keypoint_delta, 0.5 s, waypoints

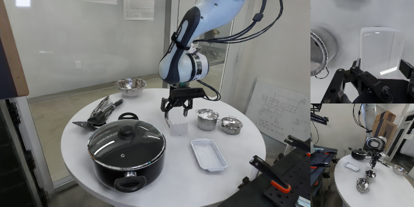R 105 453 769, -1 100 1, -97 -1 -24, 78. Camera 504, 1 44 90, 100 -2 0

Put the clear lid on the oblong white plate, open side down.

R516441473469498487545502511
